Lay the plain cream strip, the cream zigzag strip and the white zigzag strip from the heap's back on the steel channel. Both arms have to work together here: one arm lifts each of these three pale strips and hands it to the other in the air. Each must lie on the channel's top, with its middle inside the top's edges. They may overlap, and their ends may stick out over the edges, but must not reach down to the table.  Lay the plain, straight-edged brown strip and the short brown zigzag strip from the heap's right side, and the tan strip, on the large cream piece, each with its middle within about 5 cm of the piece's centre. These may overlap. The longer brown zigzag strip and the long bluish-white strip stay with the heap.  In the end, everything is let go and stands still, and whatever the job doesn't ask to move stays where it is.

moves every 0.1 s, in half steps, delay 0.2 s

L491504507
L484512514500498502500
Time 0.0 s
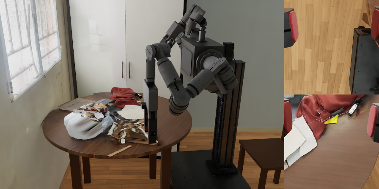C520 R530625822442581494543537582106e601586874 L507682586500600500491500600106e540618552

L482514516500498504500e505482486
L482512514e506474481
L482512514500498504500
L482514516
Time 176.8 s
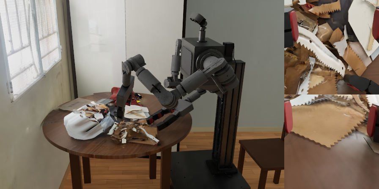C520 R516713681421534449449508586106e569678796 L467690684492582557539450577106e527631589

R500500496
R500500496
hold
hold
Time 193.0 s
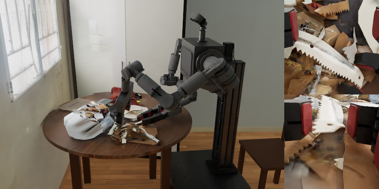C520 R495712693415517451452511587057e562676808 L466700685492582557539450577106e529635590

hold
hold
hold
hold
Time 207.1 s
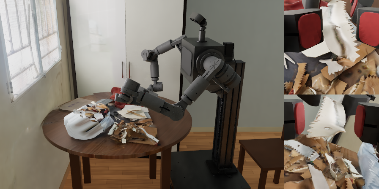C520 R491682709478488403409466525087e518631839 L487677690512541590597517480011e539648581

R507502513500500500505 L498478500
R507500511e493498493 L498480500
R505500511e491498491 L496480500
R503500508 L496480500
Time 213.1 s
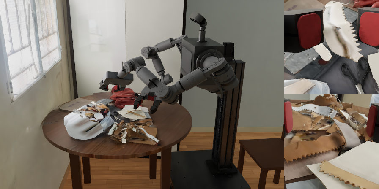C520 R499700718466513407406486532106e516623842 L439667731466556576594522525009e525628604

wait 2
L496504500500498498500e502504500
L480516496502490498500e504510504
L460530494502482496500e508520505
L447542490505476494500e511526513
L441546490506472497500e515536514
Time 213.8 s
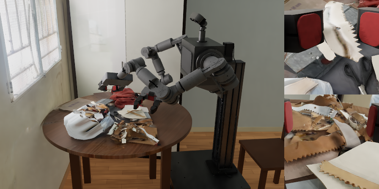C520 R499700718466513407406486532106e516623842 L435669731463555575593521531009e526630605

L442546494510470497500e518540516
L446542498512470497500e522542518
L457538508514472499500e524542523
L470530519518476500500e526544521
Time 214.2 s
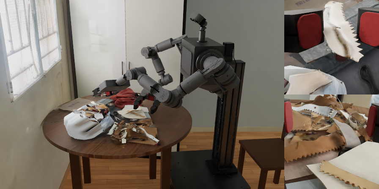C520 R499700718466513407406486532106e516623842 L422679728449552569585515551008e529637608

L487522529518482500500e528542523
L502514540518488502500e528538521
L515508548518494502500e528534519
L525506549518496502500e526530517
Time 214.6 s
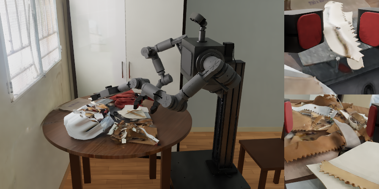C520 R499700718466513407406486532106e516623842 L417684733438544566575507566008e534646612

L527502545516498502500e521524512
L526500535510502501500e515518510
L516500520e509510507
L505500509e504504504
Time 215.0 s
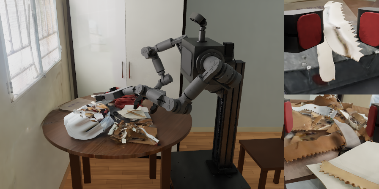C520 R499700718466513407406486532106e516623842 L423686744437535569573498568008e539652615

hold
hold
hold
hold
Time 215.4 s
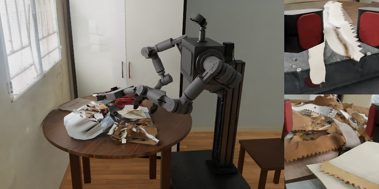C520 R499700718466513407406486532106e516623842 L424685745437534570574498568008e540653617

L502512502
L502524504
L502526504
L502526504
L502526504
L502524504
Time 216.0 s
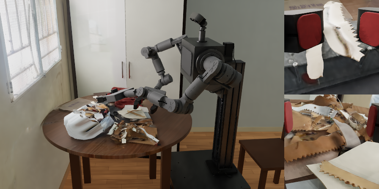C520 R499700718466513407406486532106e516623842 L424690746437534570574498568008e542654618

L502520502
L500518500
L500512500
L500508500
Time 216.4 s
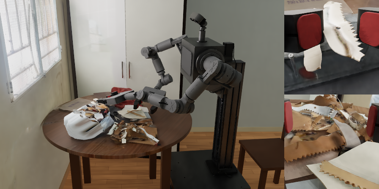C520 R499700718466513407406486532106e516623842 L424695746437534570574498568008e543655620

L500502500502500500540
L500500500502500500540
L500500500500500500525
L500500500500500500526
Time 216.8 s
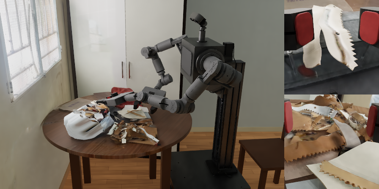C520 R499700718466513407406486532106e516623842 L424696746437533570574497567035e544656621

hold
L500500500500500500510
L500502500500500500514
hold
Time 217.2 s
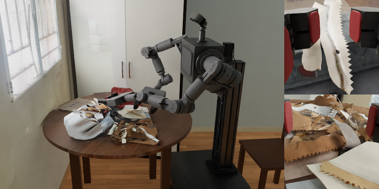C520 R499700718466513407406486532106e516623842 L424696746437533570574497567055e544656621

hold
hold
L500500500500500500506
L500500500500500500510
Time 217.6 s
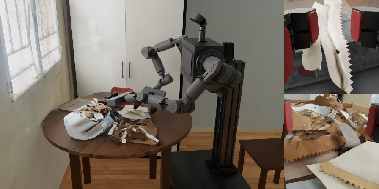C520 R499700718466513407406486532106e516623842 L424696746437533570574497567050e544656621

L500500500500500500509
hold
hold
hold
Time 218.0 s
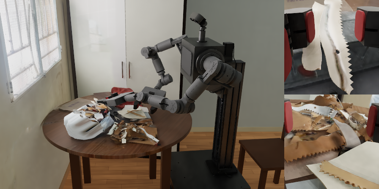C520 R499700718466513407406486532106e516623842 L424696746437533570574497567063e544656621

L500500500500500500508
L500500500500500500513
L500500500500500500506
hold
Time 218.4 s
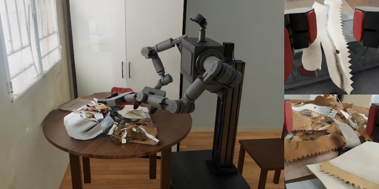C520 R499700718466513407406486532106e516623842 L424696746437533570574497567062e544656621

hold
L500500500500500500505
L500500500500500500511
L500500500500500500511
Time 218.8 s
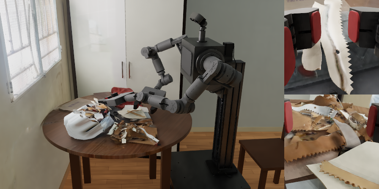C520 R499700718466513407406486532106e516623842 L424696746437533570574497567049e544656621

hold
hold
hold
L500500500500500500508
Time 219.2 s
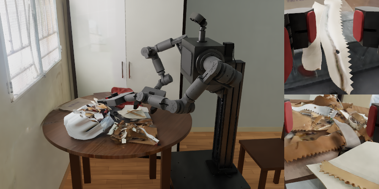C520 R499700718466513407406486532106e516623842 L424696746437533570574497567051e544656621

L500500500500500500510
L500500500500500500508
hold
hold
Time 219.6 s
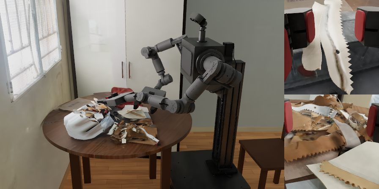C520 R499700718466513407406486532106e516623842 L424696746437533570574497567065e544656621

hold
L500500500500500500510
L500500500500500500512
hold
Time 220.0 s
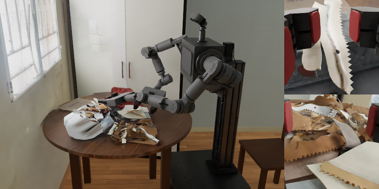C520 R499700718466513407406486532106e516623842 L424696746437533570574497567056e544656621

hold
hold
L500500500500500500506
L500500500500500500510
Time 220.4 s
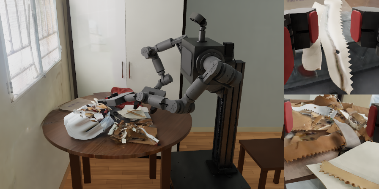C520 R499700718466513407406486532106e516623842 L424696746437533570574497567050e544656621

L500500500500500500509
hold
L500494500500500500516
L500488500500500500522
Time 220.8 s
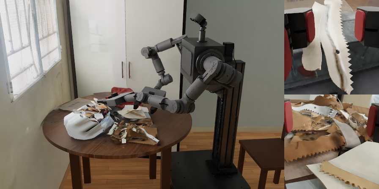C520 R499700718466513407406486532106e516623842 L424696746437533570574497567063e544656621

L504474498500500500519
L506462497500500500519
L511450493500500500516
L515440492498500498518
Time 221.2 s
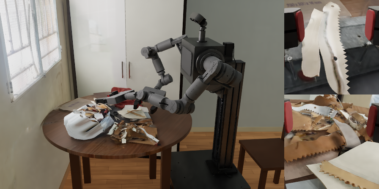C520 R499700718466513407406486532106e516623842 L425692747437533570574497567091e543655619

L509466495
L500494498e504504500
L500504498e508508505
hold
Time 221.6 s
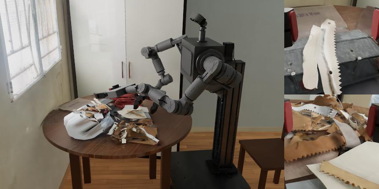C520 R499700718466513407406486532106e516623842 L427682746437533571574498567106e541654615

hold
hold
hold
hold
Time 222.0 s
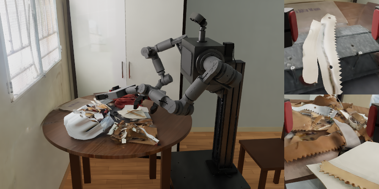C520 R499700718466513407406486532106e516623842 L427684746438534570574497567106e542655616

L499498494e504504498
L494494481500496496500e501502494
L493486467501494492500e494496485
L499480456499494488500e488492477
L508478447498496484500e485488472
L526476444496498481500e483486468
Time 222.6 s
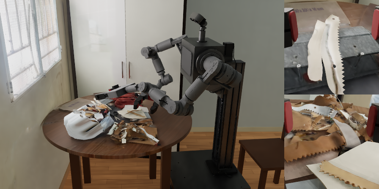C520 R499700718466513407406486532106e516623842 L427680740437537568571493570106e541654613

L548474447494502479500e482484464
L570472451492508479500e482482462
L591472453492514483500e484482460
L609474455490520485500e486482458
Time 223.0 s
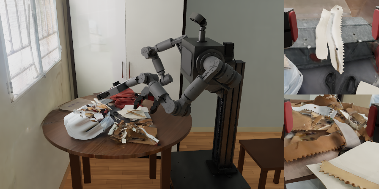C520 R499700718466513407406486532106e516623842 L434675730443547567571486569106e538651607

L617480454485524486500e484478462
L618482452485524492500e485478466
L610486451484522496500e489482469
L593492456484520496500e490482477
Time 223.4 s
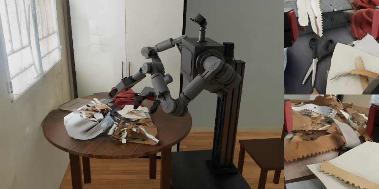C520 R499700718466513407406486532106e516623842 L458670720459559570579485559106e534647599

L570496465488516499500e494486483
L543500478494510499500e497494488
L515500492e500498496
hold
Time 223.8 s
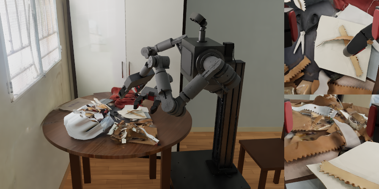C520 R499700718466513407406486532106e516623842 L475668712469566569586488550106e533644594

hold
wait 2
L493512489496500500500e500498496
L472544457490498495500e500496484
L452576419487498489500e501494468
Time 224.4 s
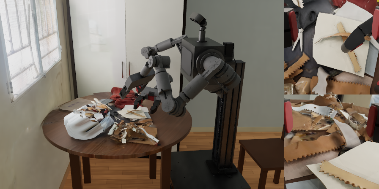C520 R499700718466513407406486532106e516623842 L476669710470567568586489549106e533644592

L444592385488498483500e503490456
L447592370492496477500e505486450
L458578369499496476500e505484448
L466556380504496478500e505482450
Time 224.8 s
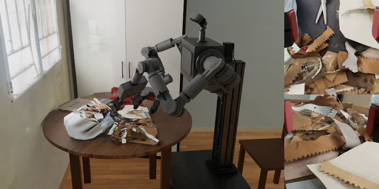C520 R499700718466513407406486532106e516623842 L464688687478576561584483552106e534642585

L474534401510496483500e507484456
L482516428511496489500e508488465
L488504459509496495500e506494479
L496500485e503498492
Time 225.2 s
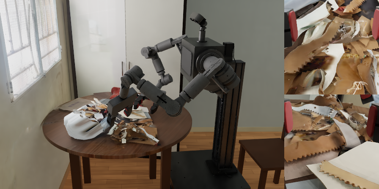C520 R499700718466513407406486532106e516623842 L459697666485576563580471553106e535639577

hold
hold
hold
hold
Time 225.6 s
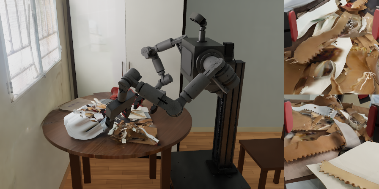C520 R499700718466513407406486532106e516622841 L458697662485575565578469554106e535638574

R492498497503496506500
R483494494508494515500
R477492492510494521493
R475492491510494521493
R479492492510494519500
R479492492510494519496
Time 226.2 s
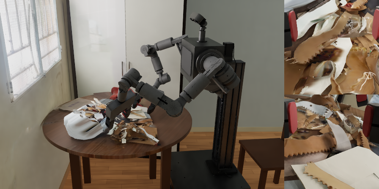C520 R495699717468515406407474527097e514619841 L458697662485575565578469554106e535638574

R477494492510494521500
R479494492510494519500
R477494490510494519495
R475494489510492521500
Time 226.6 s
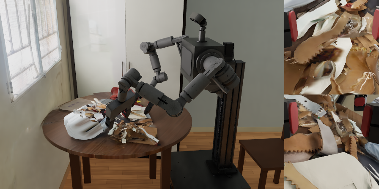C520 R490697715470517406412458521094e513614840 L458697662485575565578469554106e535638574

R479494492510494519500
R479494490510494519500
R477496488510492521500
R479496490510494519495
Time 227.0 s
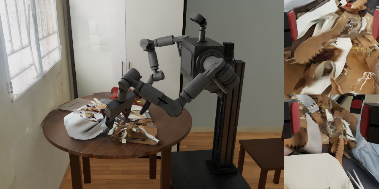C520 R485696713472520406418444513091e511609839 L458697662485575565578469554106e535638574

R479496490510494519489
R477496488510494521494
R479496488510494519500
R479498490510494519500
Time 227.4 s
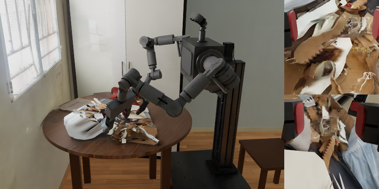C520 R480695710473523407429430503077e510604836 L458697662485575565578469554106e535638574

R477498488510494521500
R479498488510494517500
R479498488510494519489
R477498486510492521489
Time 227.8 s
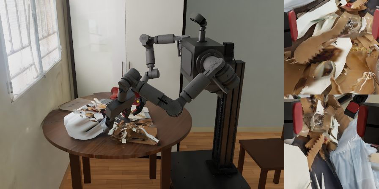C520 R476695708474527407439421494082e509601834 L458697662485575565578469554106e535638574

R479500488510494519500
R479500488510494519500
R477500486510494519500
R479500486510494519500
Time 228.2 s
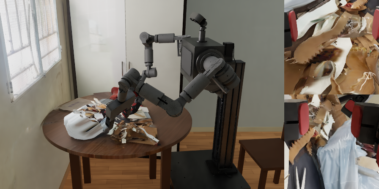C520 R472695705474529408451414486069e508598832 L458697662485575565578469554106e535638574

R481500488508494517491
R483500490508494517489
R483500490508496517500
R485500490507496513500
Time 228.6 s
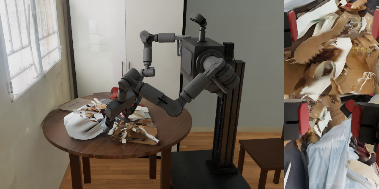C520 R468695703474532409464409478064e507596829 L458697662485575565578469554106e535638574

R487500493505496511500
R489500493505496511500
R489500493505496511496
R491500493505498511492
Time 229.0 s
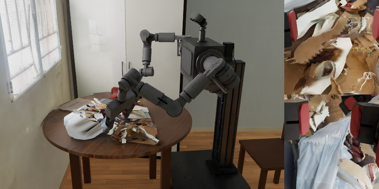C520 R465695701473534410474407473065e506595827 L458697662485575565578469554106e535638574

R493500493505498509500
R490500495503498506500
R492500497504498504505
R496500498504498504500
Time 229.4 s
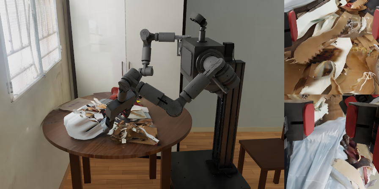C520 R463695699473535410481407469053e506594826 L458697662485575565578469554106e535638574

R494500495501498506495
R494500495501498506492
R494500495504498504500
R496500498504498504500
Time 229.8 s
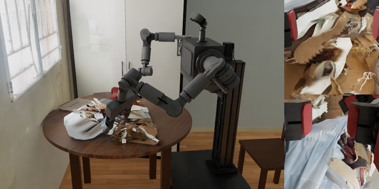C520 R461694699473536411486407467055e506593825 L458697662485575565578469554106e535638574

R496500498
R496500498502500504505
R494500497
R494500497502498504500
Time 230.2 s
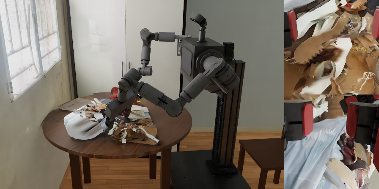C520 R460695698472537411489407465056e505593824 L458697662485575565578469554106e535638574

R496500498
R496500498502500502500
R498500498502500504500
R496500498502498504500
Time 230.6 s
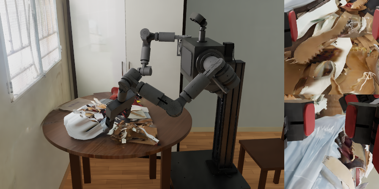C520 R459695698472537411492407464049e505593823 L458697662485575565578469554106e535638574

R496500498502498504500
R496500498
hold
hold
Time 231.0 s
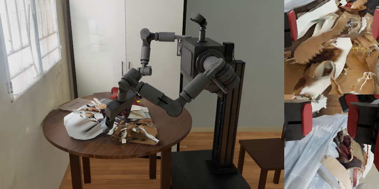C520 R459695697472537411495407463055e505592823 L458697662485575565578469554106e535638574

hold
hold
hold
hold
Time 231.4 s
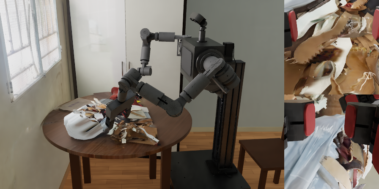C520 R459695697472537411495407463052e505592823 L458697662485575565578469554106e535638574

hold
hold
hold
hold
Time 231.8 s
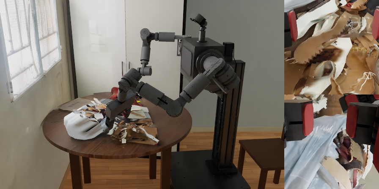C520 R459695697472537411495407463051e505592823 L457697662485575565578469554106e535638574

R500500500502500500505
hold
hold
hold
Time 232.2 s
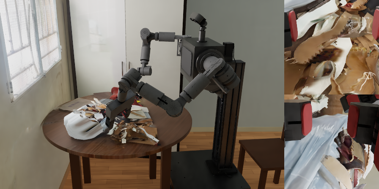C520 R458695697472538412495408462057e505592823 L458697662485575565578469554106e535638574

hold
hold
hold
hold
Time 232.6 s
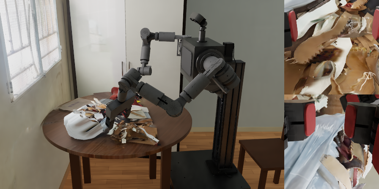C520 R458695697472538412495408462049e505592823 L458697662485575565578469554106e535638574

hold
hold
hold
hold
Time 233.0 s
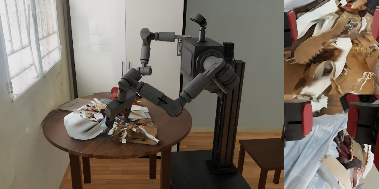C520 R458695697472538412495408462056e505592823 L457697662485575565578469554106e535638574

hold
hold
hold
hold
